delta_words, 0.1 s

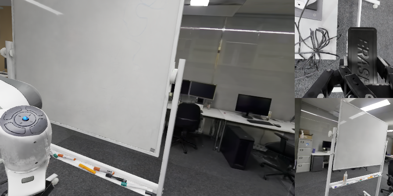R -325 418 397, -32 86 40, 22 -35 91, 51. Camera 685, 3 21 98, 99 -13 0

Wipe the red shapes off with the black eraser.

R left 26 down 33 away 89 tipaway 3 cw 1 close 40
